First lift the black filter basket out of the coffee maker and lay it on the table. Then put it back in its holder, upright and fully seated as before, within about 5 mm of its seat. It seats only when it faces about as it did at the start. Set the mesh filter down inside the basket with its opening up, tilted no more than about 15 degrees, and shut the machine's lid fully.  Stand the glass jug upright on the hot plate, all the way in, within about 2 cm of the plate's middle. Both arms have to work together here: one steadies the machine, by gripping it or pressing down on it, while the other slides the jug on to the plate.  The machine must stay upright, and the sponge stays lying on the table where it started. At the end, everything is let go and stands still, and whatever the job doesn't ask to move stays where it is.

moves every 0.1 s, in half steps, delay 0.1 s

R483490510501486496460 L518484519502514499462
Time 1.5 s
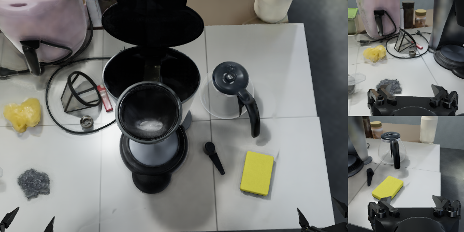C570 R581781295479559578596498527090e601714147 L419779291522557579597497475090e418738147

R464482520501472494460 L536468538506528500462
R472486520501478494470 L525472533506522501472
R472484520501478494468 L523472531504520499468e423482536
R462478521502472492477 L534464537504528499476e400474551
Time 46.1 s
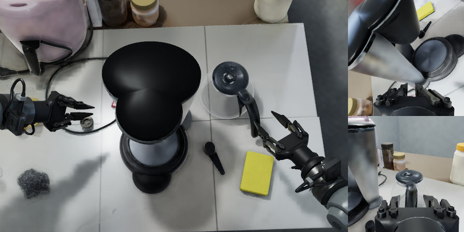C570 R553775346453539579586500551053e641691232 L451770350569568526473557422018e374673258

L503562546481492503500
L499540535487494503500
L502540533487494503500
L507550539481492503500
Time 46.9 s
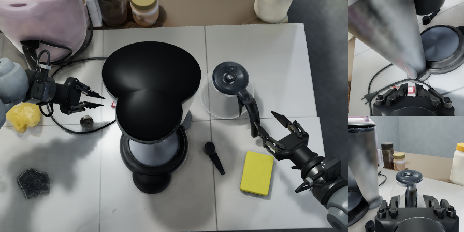C570 R553775346453539579586500551053e641691232 L454789364564575514480535408018e390682280

L522548536481492503500
L509534531487494503500
L508526527489494501500
L511524521489494501500
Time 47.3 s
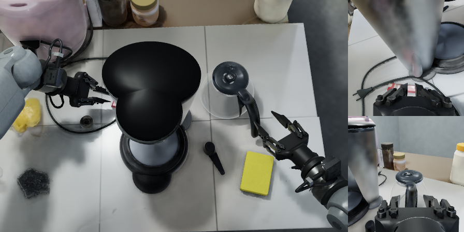C570 R553775346453539579586500551053e641691232 L457798370563578507484522404018e400691288

L515522516491494502500
L509518515493494502500
L507514512493496502500
L508512508494498500500
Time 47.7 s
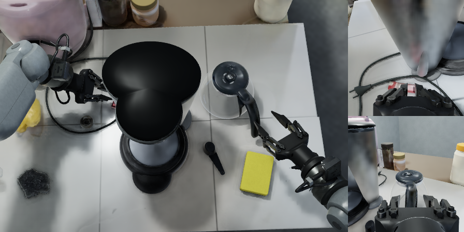C570 R553775346453539579586500551053e641691232 L460802372561579504487515402018e406695292

L508510508496498501500
L504510507496498501500
L508508508496498499500
L506510508496496499500
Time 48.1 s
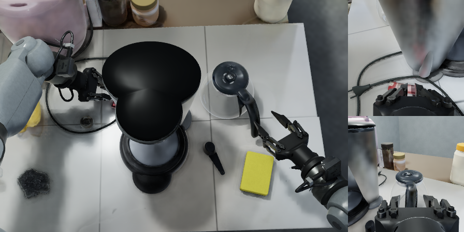C570 R553775346453539579586500551053e641691232 L461803373561579502487512402018e409698293

L505508505
L503504503
hold
hold
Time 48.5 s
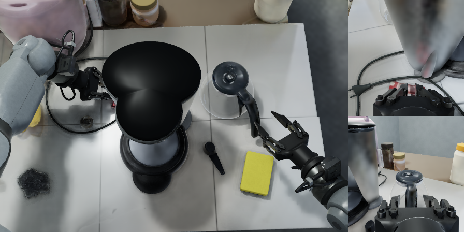C570 R553775346453539579586500551053e641691232 L461804374561579502489511401018e411700294

hold
L504504501
L506508501
L508510500
L506510500
L506508501
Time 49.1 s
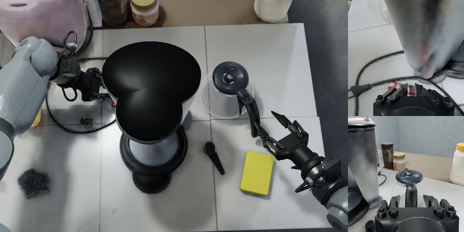C570 R553775346453539579586500551053e641691232 L462806374561579502489511401018e412701294

L506508501
L508508502
L508510500
L508510500e515500506
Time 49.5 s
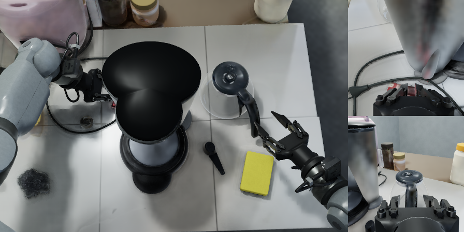C570 R553775346453539579586500551053e641691232 L463807374561579502489511401018e413702295

L508510502e517500506
L504510501
L503508503
L504512499
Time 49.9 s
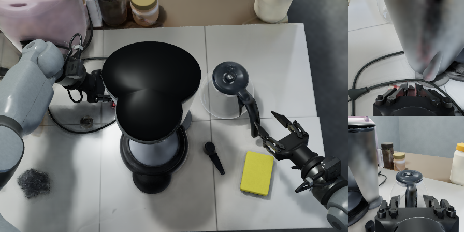C570 R553775346453539579586500551053e641691232 L465809374561579502489511401018e415703296

L506512500
L506510501
L506508501
L506510501
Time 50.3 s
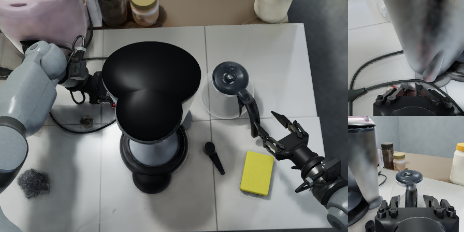C570 R553775346453539579586500551053e641691232 L466811374561579502489511401018e416704296

L500500500
L500500500
hold
hold
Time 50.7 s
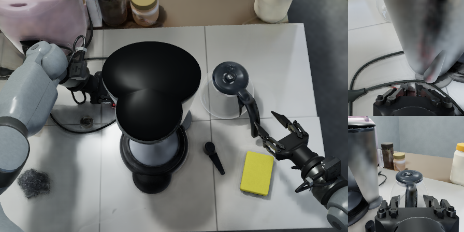C570 R553775346453539579586500551053e641691232 L467811374561579502489511401017e417704296

hold
hold
L496504501
L493506502
L493506502
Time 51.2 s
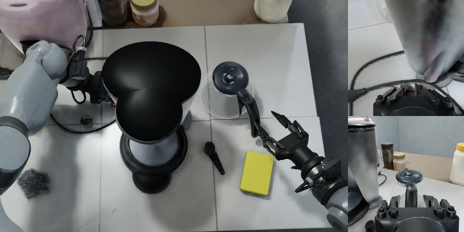C570 R553775346453539579586500551053e641691232 L467811375561579502489511401017e417704296

L500500500
L500500500
hold
hold
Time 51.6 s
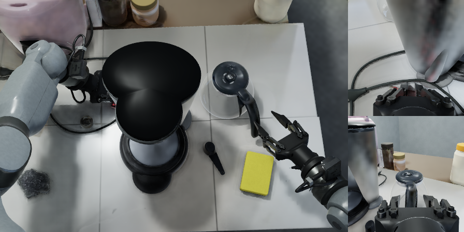C570 R553775346453539579586500551053e641691232 L467811375561579502489511401017e418705296

hold
hold
L499500504500500500506
L499498506500500500506
L500498508500500500510
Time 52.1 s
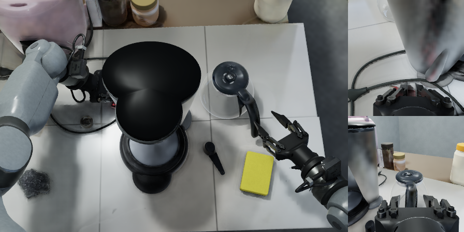C570 R553775346453539579586500551053e641691232 L466811375561579502489511401020e418705296

L499498510500500500507
L496498509500498502505
L490500506497494503500
L489500503497492503500
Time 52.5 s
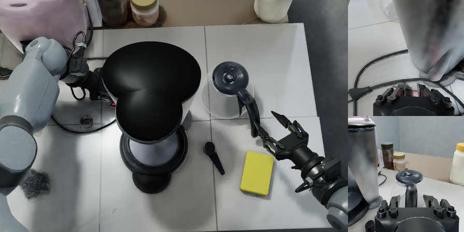C570 R553775346453539579586500551053e641691232 L466811377560580502490510401028e420706297

L487500503495492503500
L485502502493490504500
L486500505493490504500
L489500501493488502500
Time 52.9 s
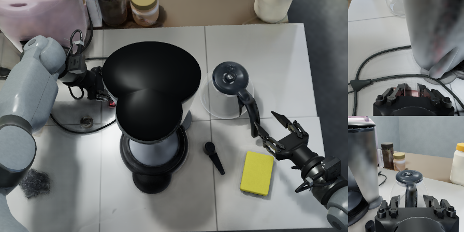C570 R553775346453539579586500551053e641691232 L464811377558581502496506400028e420706297

L489502503493486502500
L487502503493488504500
L491500502495494503500
L500500500500500500500
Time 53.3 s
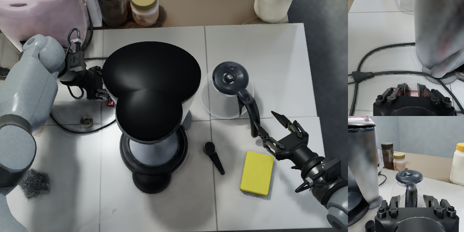C570 R553775346453539579586500551053e641691232 L462811378556583502504500400028e420706297

L500500500
hold
hold
hold
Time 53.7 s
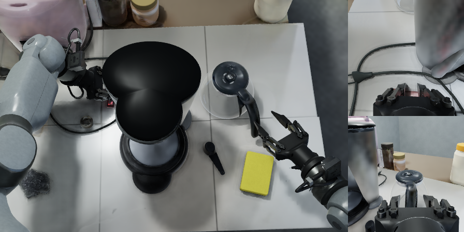C570 R553775346453539579586500551053e641691232 L462811378556583503503501400028e419705296

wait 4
L489498501495484503500
L481498501492470506500
L486498497495480505500
L496498493498484501500
L494498499500480502500
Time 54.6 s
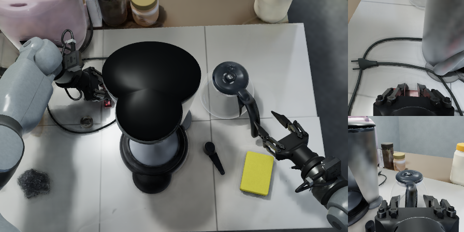C570 R553775346453539579586500551053e641691232 L458811378553585508519498402028e415701295

L489498495499480504500
L497498495500488502500
L500498494498490500500
L495498497498484501500
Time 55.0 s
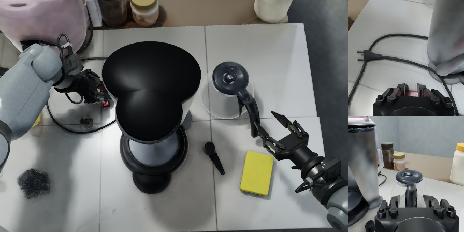C570 R553775346453539579586500551053e641691232 L456811378550586514532498405028e409697293

L490498498499480504500
L495498495500484502500
L501498494500492500500
L502498499
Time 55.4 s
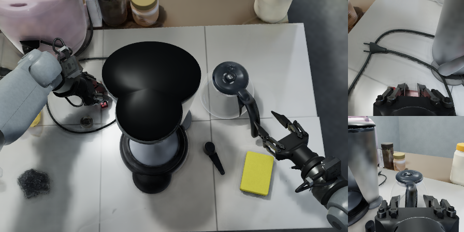C570 R553775346453539579586500551053e641691232 L454811377546587519542498409028e406695292

L504498499e507494504
hold
hold
hold
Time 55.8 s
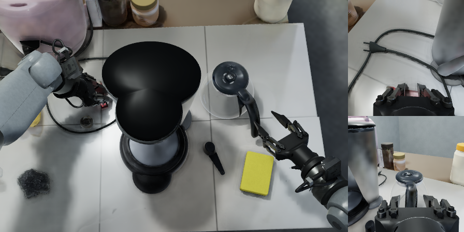C570 R553775346453539579586500551053e640690234 L454811377546587520542498409028e406693292

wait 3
R486508523 L502474499
R472516545 L503448497
R461524548 L500432485504504499493
R460526545 L494436467506506500493
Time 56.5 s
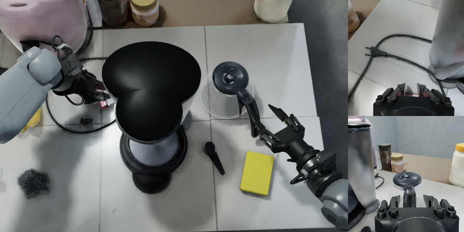C570 R550776354454538580587500550053e637688244 L455802376546586521541499409027e403688290

R471520532 L494460466504506501495
R475518525 L505482454512514501477
R479518528 L511494439524522502478
R479516528 L514498421526526503488
